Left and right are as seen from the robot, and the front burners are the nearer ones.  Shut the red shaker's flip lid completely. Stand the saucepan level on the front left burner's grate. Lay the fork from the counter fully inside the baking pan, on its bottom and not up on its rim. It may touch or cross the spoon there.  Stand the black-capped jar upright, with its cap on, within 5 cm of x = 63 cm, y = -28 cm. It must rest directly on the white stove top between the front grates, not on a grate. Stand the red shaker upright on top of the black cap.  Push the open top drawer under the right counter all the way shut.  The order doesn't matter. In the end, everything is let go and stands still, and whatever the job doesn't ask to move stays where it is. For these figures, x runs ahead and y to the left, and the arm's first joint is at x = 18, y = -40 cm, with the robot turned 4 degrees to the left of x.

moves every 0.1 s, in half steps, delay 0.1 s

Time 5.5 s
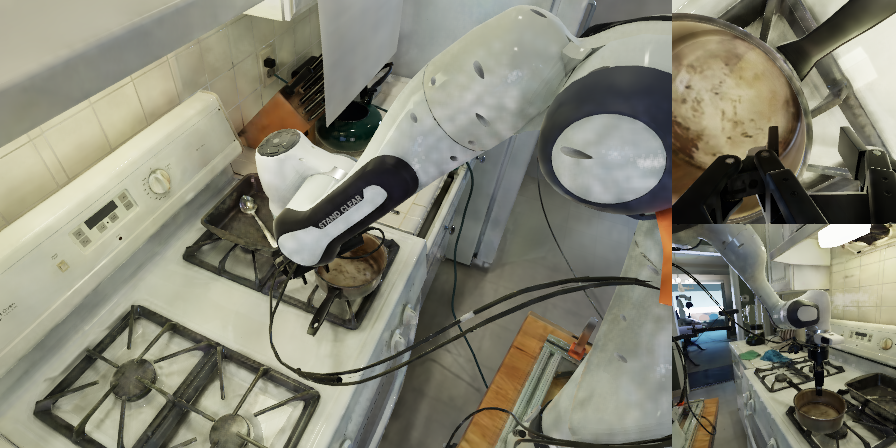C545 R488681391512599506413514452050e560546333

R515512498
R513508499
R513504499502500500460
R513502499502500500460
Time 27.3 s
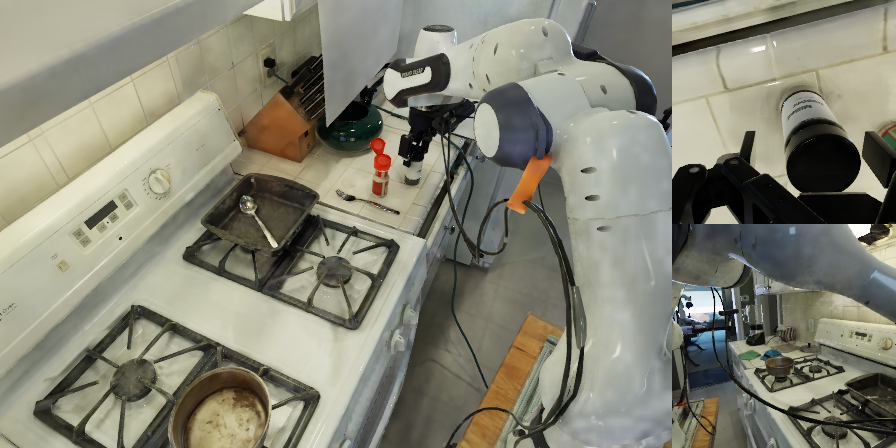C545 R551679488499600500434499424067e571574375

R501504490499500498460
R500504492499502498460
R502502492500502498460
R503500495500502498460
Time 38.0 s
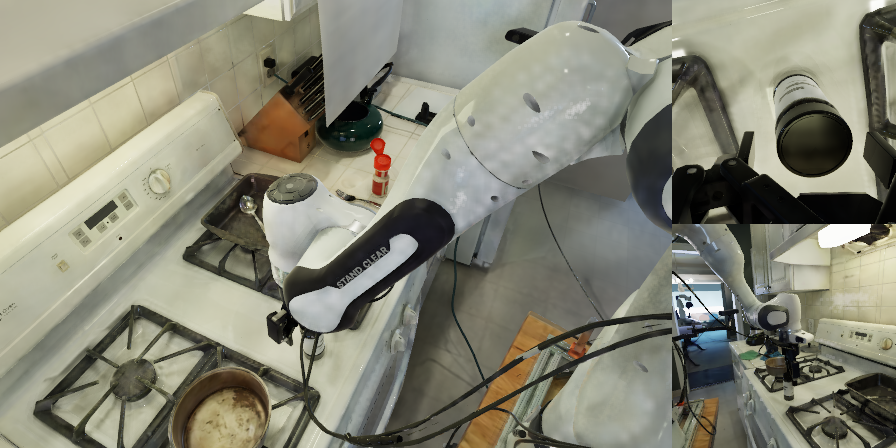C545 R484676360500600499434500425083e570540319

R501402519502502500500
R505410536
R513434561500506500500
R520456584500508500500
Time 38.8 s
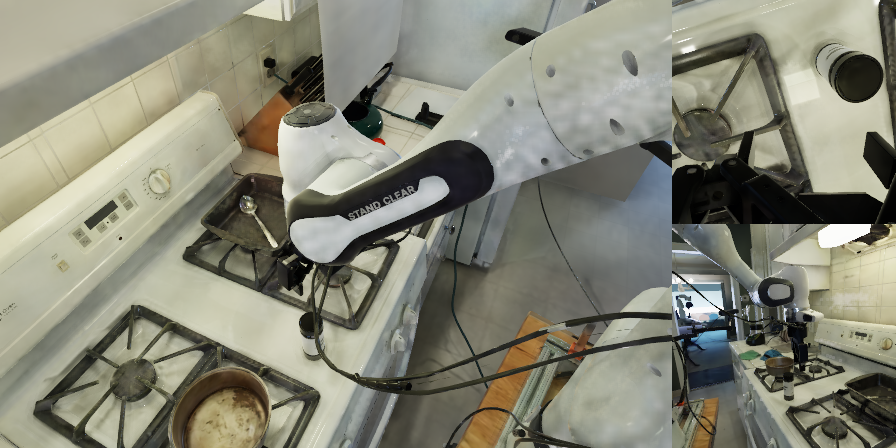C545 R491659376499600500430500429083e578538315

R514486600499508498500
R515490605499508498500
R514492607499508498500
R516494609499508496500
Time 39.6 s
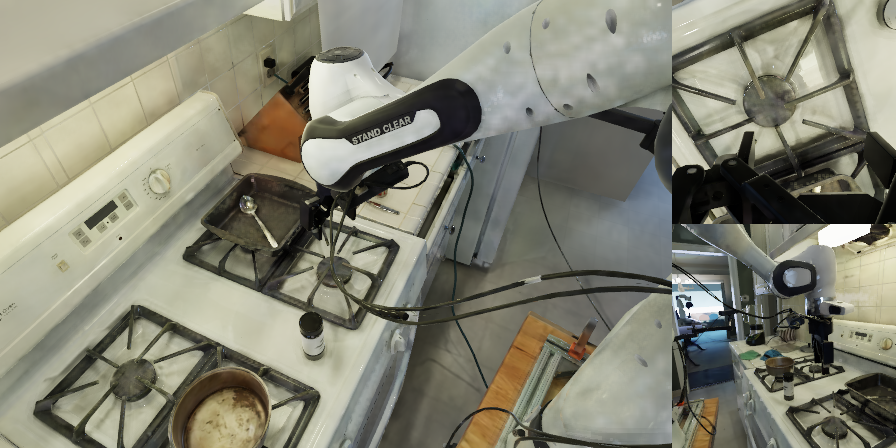C545 R499652402498600500423498436083e576539322

R520502616499508496500
R520504616500508494460
R519506618500508494460
R519508618500508494460
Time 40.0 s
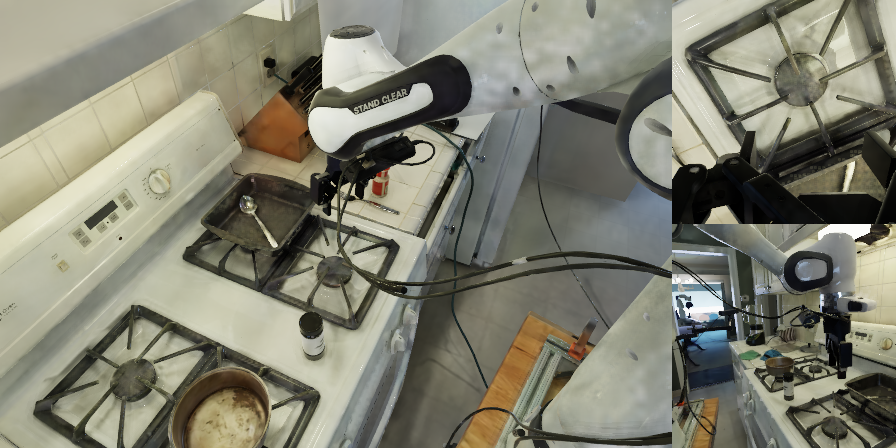C545 R503650416498600500420498440071e574540328

R519510618500508494460
R521510621500510494460
R521512619499510496460
R521514621499510496460
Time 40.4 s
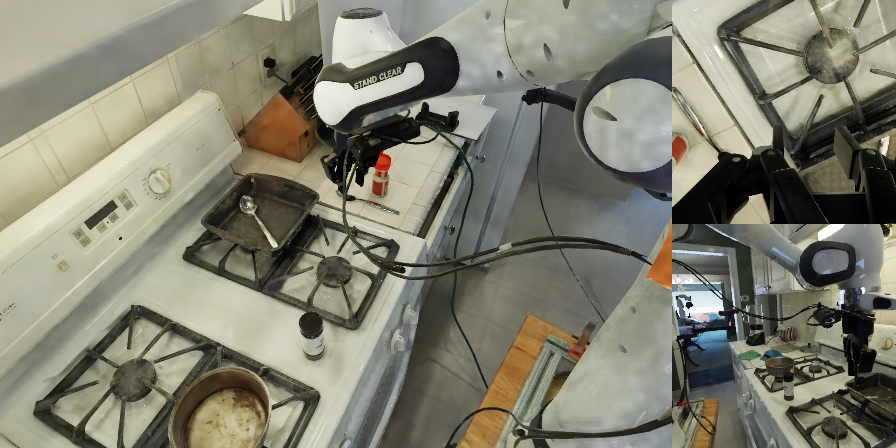C545 R508649431499600500417499444030e571543336

R521516621499508496466
R519518618499508496475
R518520618499510496484
R519520620499510496494
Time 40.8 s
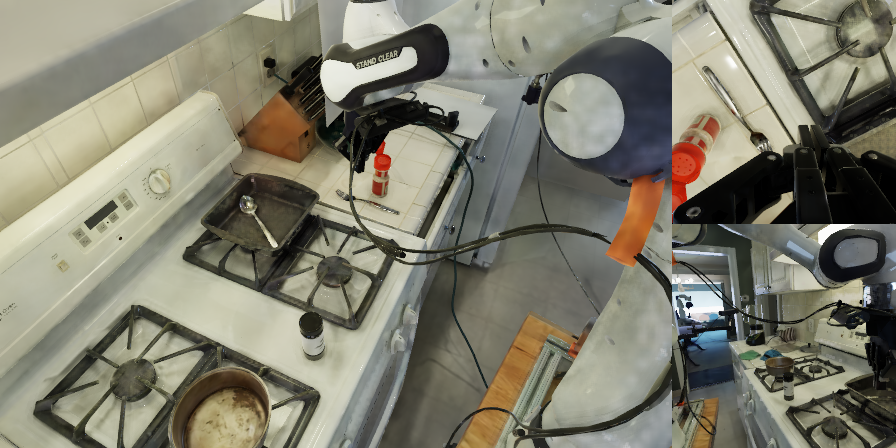C545 R512648445499600500415499448000e568548344

R519520620499510498500
R521522621499510498500
R521522621499510496500
R521524621499510496500
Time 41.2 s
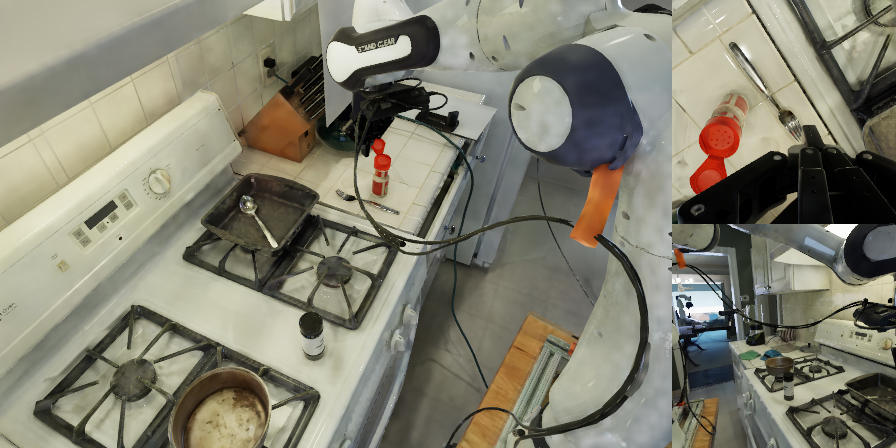C545 R516648459499600500412499452000e566554353

R520524623499508496500
R519524620499508496500
R519526614499508496500
R513526594501506496500
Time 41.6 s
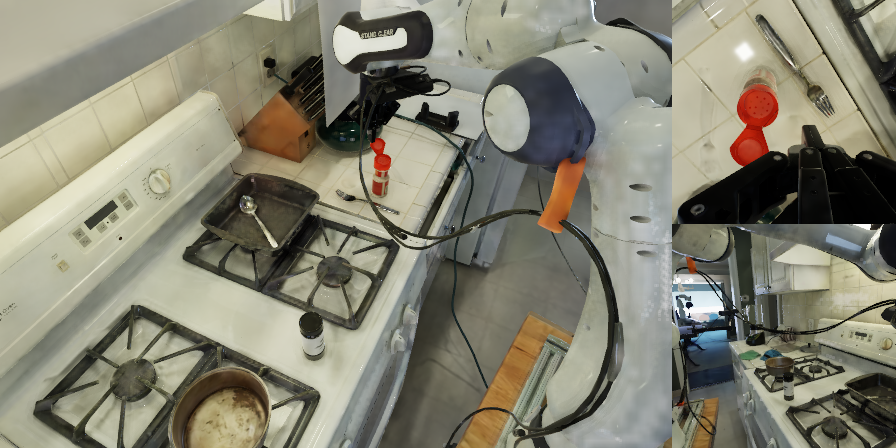C545 R520648473498600499410498455000e565561361

R510526583501506496500
R508526572501506496500
R506524566499504496500
R508524560500504494500
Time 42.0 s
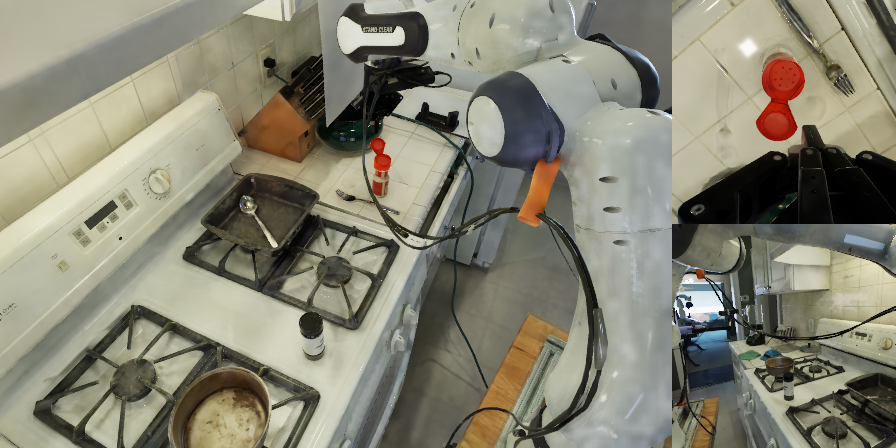C545 R522648480498600499410498457000e564567367

R507526553501504494500
R505526547501504494500
R503526538
R504526534
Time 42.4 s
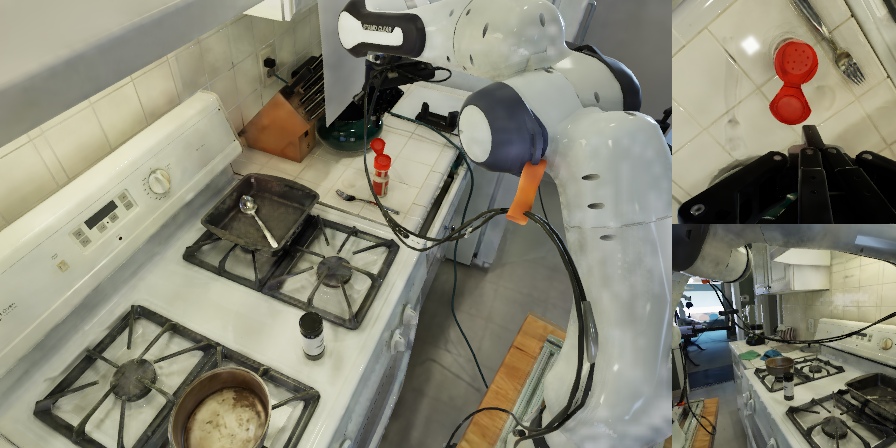C545 R522648484498600499409498458000e563572371

R506526534
R507526537
R508526533
R505526528
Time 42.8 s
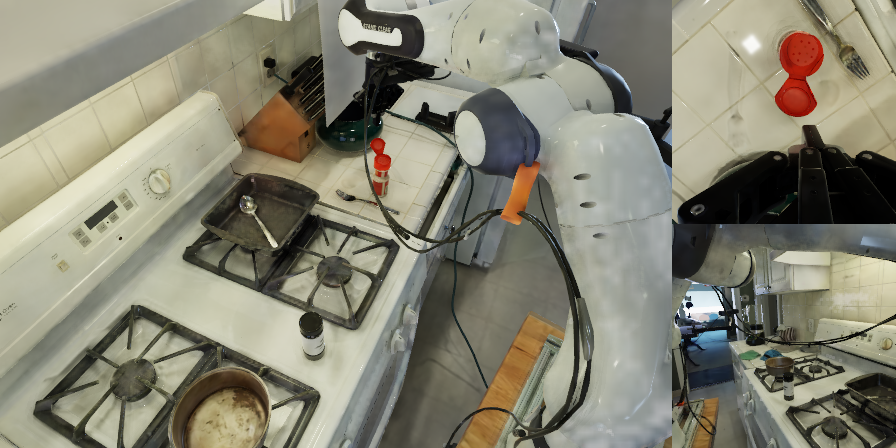C545 R523648486498600499409498459000e563574373

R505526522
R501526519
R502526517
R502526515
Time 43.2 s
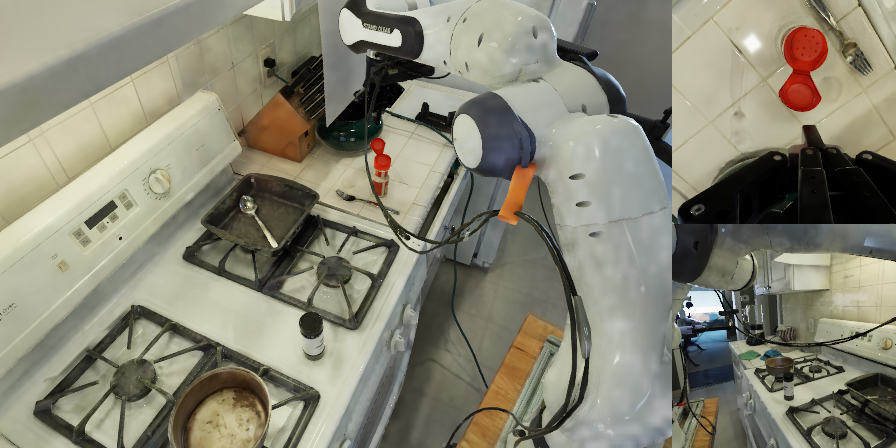C545 R523649488499600499409499459000e563577374

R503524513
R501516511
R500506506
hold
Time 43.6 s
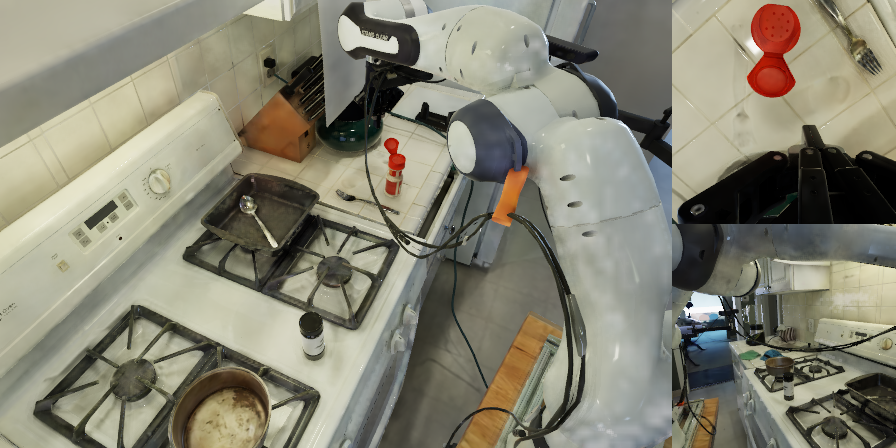C545 R523652489500600499409500459000e562579375

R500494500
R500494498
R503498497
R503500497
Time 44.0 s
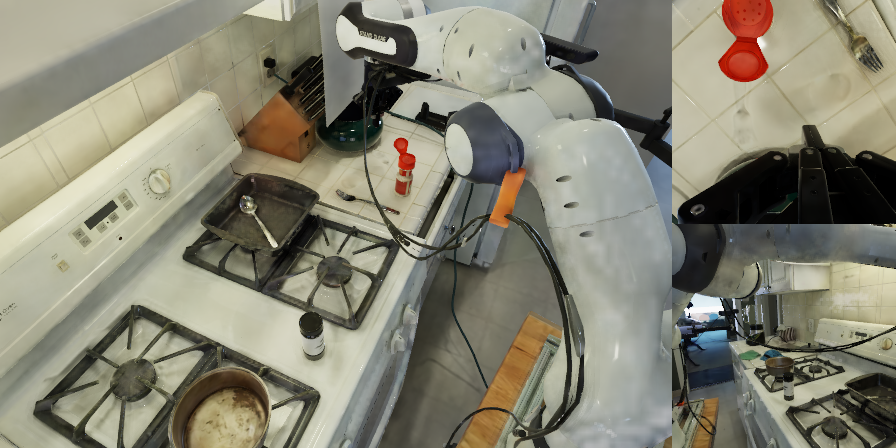C545 R523651490501600500409500459000e562580376

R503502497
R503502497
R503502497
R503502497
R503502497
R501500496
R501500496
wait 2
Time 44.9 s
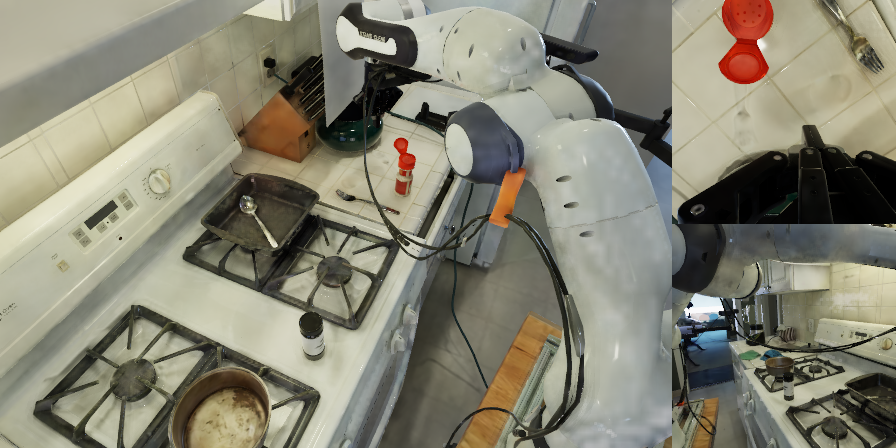C545 R523652489501600499409500459000e562580376

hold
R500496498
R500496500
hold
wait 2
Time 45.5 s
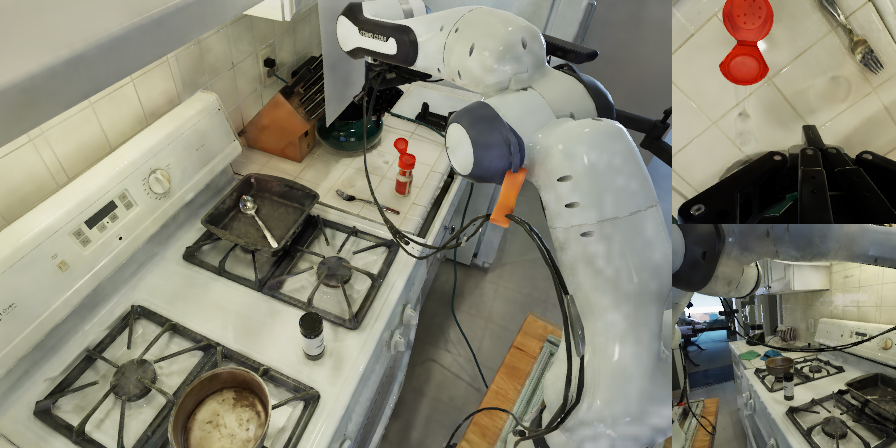C545 R524651489501600499409500459000e562580376

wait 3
R515500508
R533500517
R549500525
R561500530
R562508532
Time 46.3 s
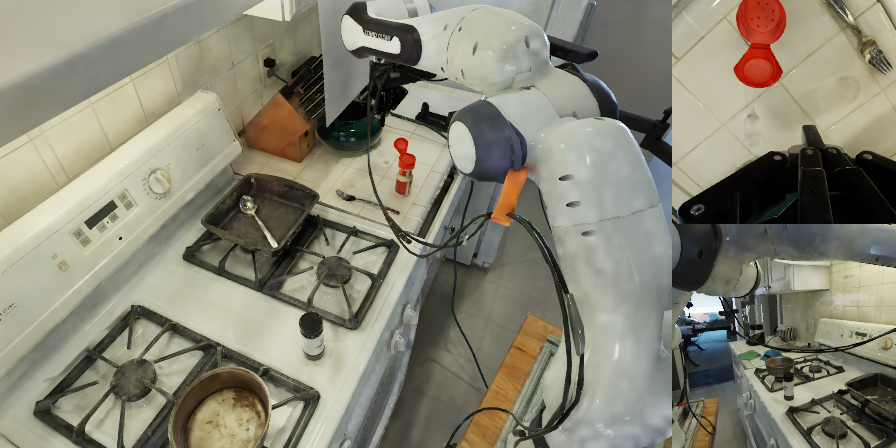C545 R529651491501600499408501461000e564579376

R558516531
R537546526
R518576519
R502582515
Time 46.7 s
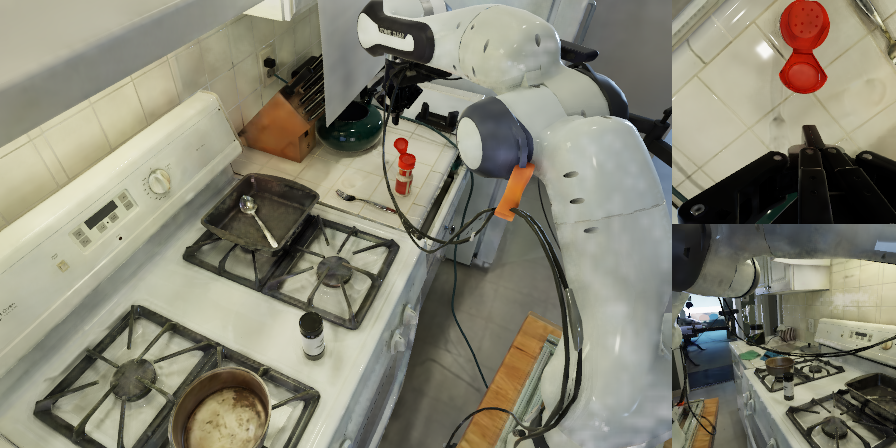C545 R536654493501600500408501462000e566580377

R498580510
R496570507
R497554503501496504500
R500544498501496504500
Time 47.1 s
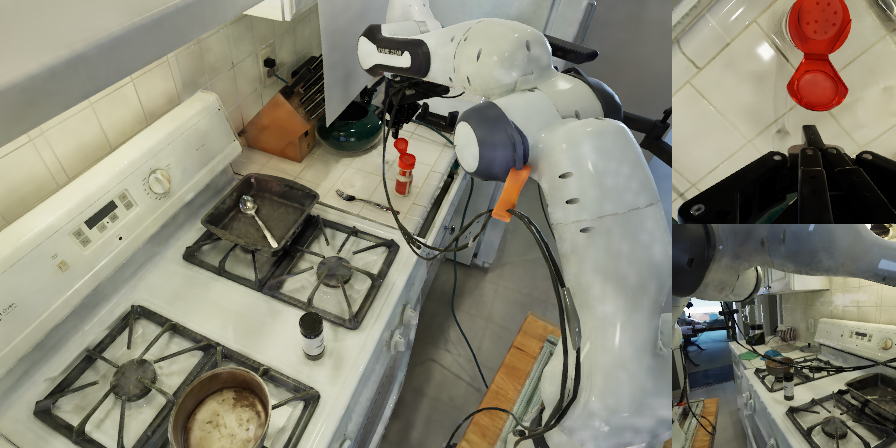C545 R537665493502600499408501462000e566582378

R501520494501496504500
R503500488499496504500
R502480482499494504500
R503470480499494504500
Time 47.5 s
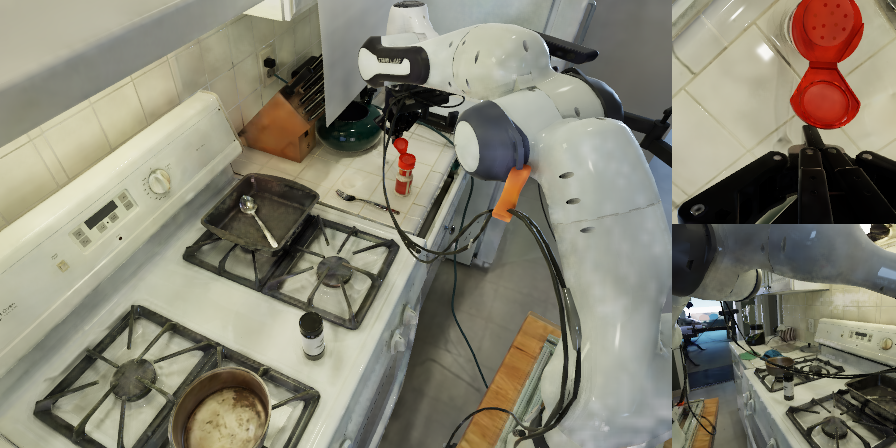C545 R537668493502600500408501462000e566580377

R503468478501494504500
R506470477
R508472475
R508474475
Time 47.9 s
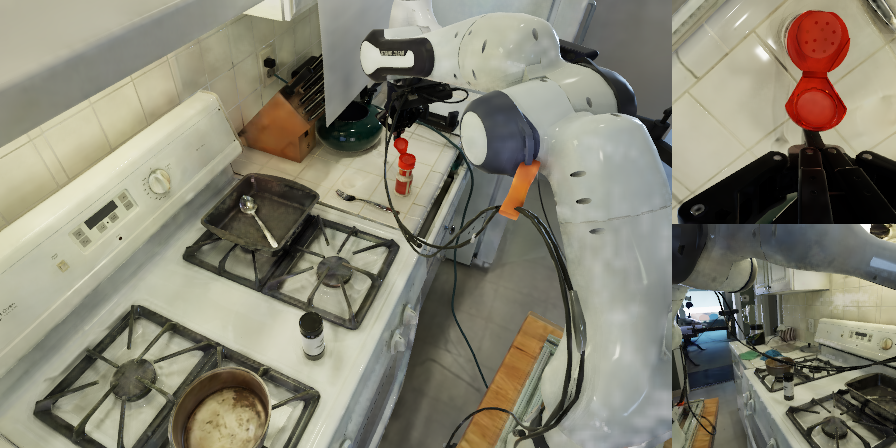C545 R538663489501600500408501462000e567575374

R511476474
R511478472
R514480470
R514482469
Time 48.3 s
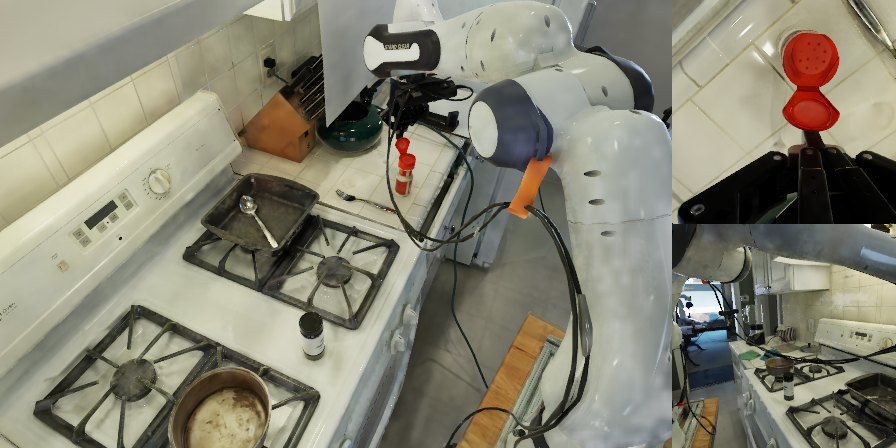C545 R539660486500600500408500462000e568570371

R517488465
R518492463
R520498462
R520502462
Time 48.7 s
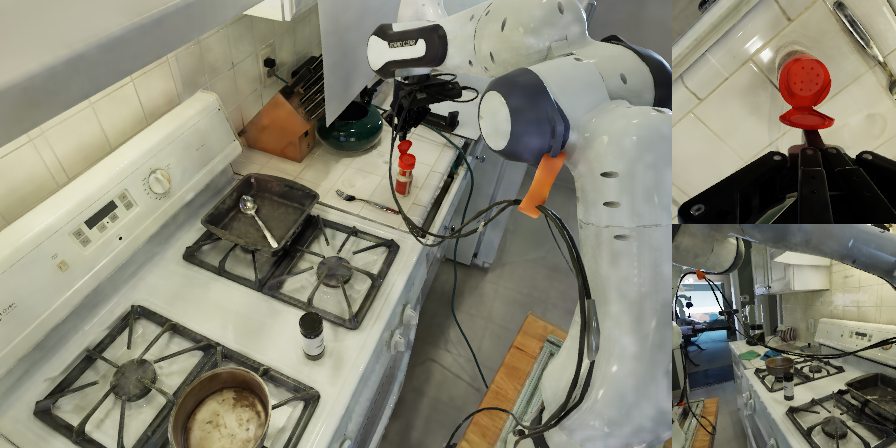C545 R540659481500600499408500461000e569565367

R520508464
R519512466
R517518473
R517520482
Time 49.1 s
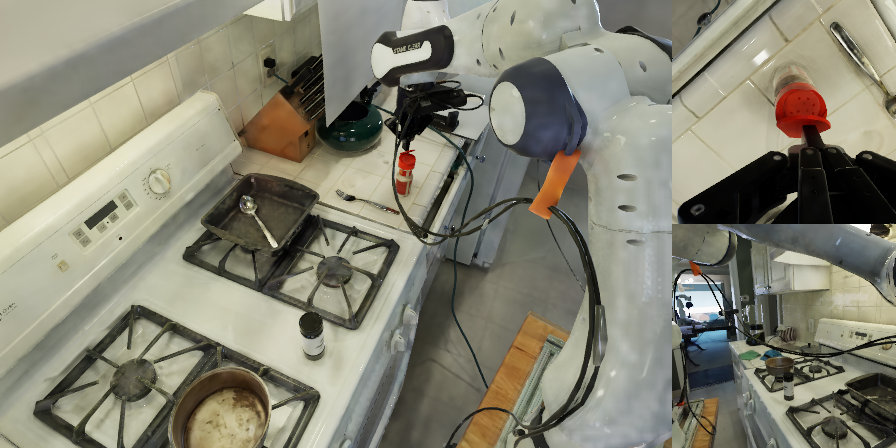C545 R542662475500600499408500461000e570561364

R515514491
R511514499
R509512504
R509510506
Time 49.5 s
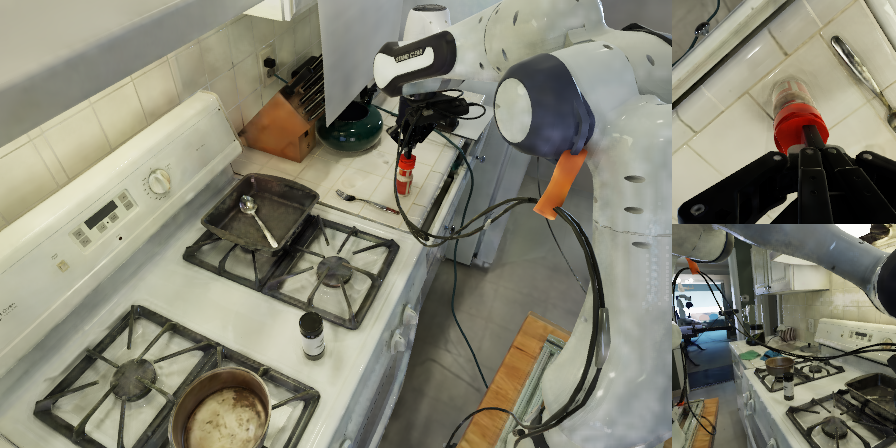C545 R543664473500600499408500461000e570560363

R508512508
R506512510
R505514512
R506514510
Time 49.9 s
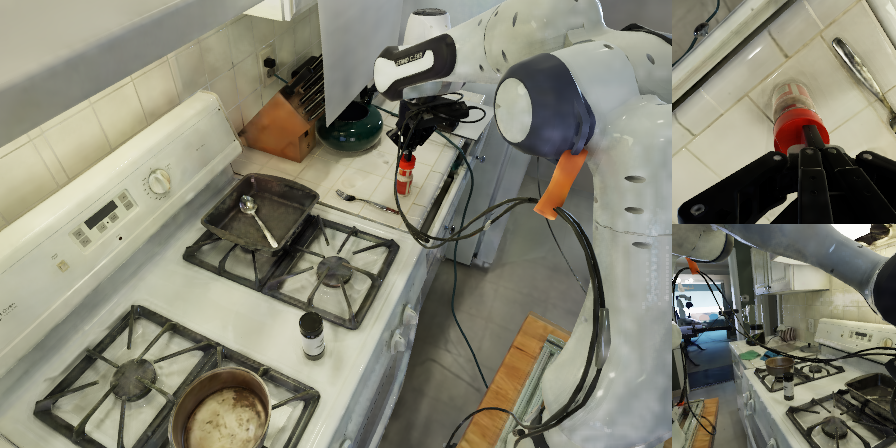C545 R543665473500600500408500461000e570559363

R506514510
R506514510
R506514510
R506514510
R506514510
R506514510
R506514510
R506504510
R506496510
R506492510
R506488510
R508488510500496500540
R508490510500496500540
R508492510500496500540
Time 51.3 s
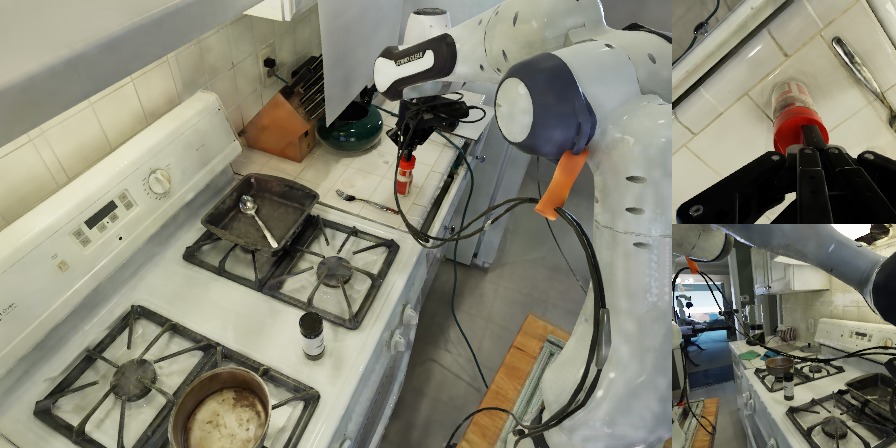C545 R543665473500600500408500461011e570559362

R508492510500496500540
R508492510500496500540
R508492510500496500540
R506494510500498500533
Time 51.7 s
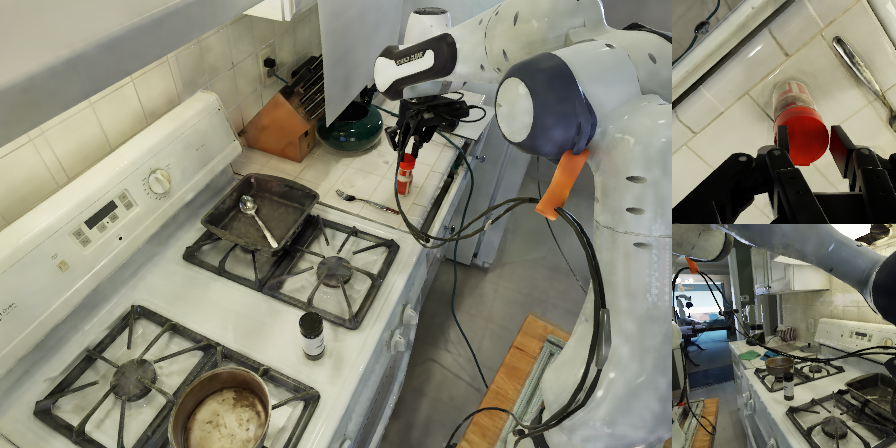C545 R544664473500600500408500460050e571559362

R502494509498498500524
R499496506498500500515
R495498503498500500506
R495502503
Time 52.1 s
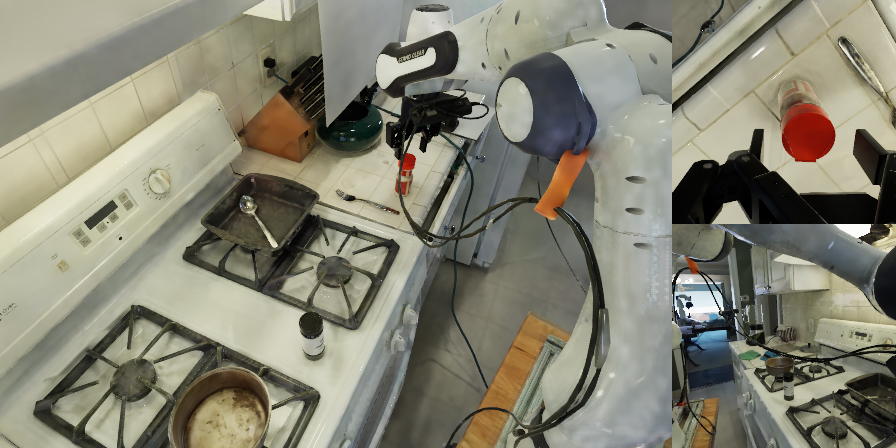C545 R544663474500600500409500460070e571559362

R497506503
R499508504
R499508504
R499506504
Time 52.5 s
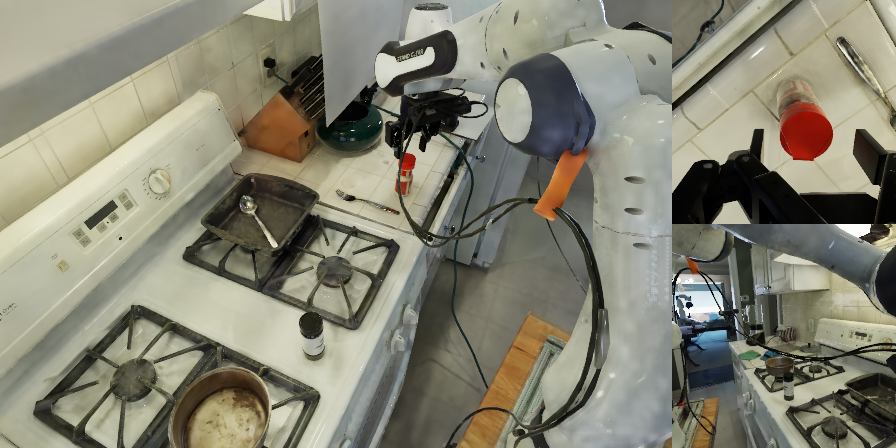C545 R544664474501600500409500459070e570560363

R497504503
hold
R497512503
R499524504
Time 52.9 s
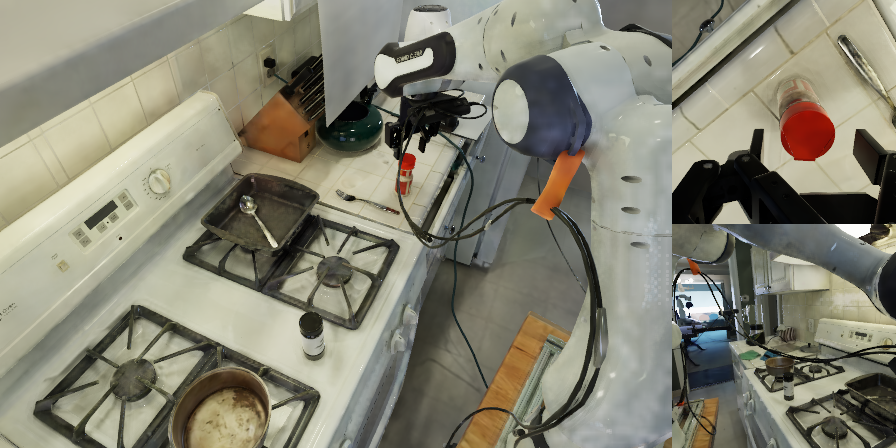C545 R544665474500600499408500460070e570561363

R499530504
R499532506
R498524508
R498520510
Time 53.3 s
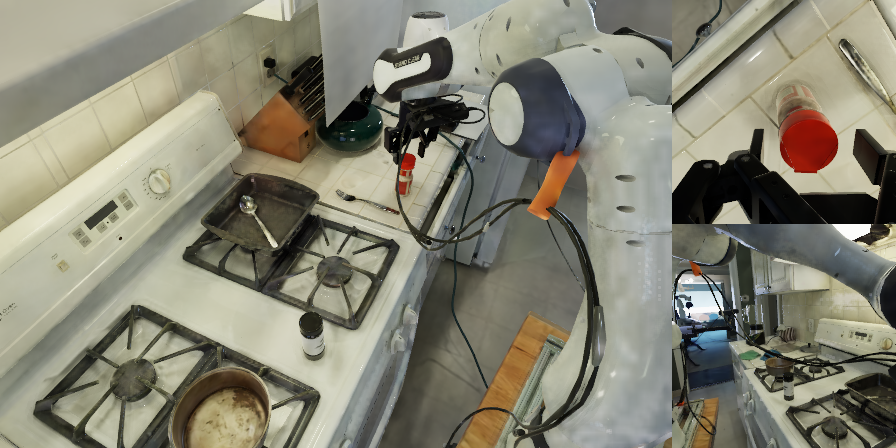C545 R544669474501600498408500460070e569562364

R498518508
R499518506
R499520504
R500518502
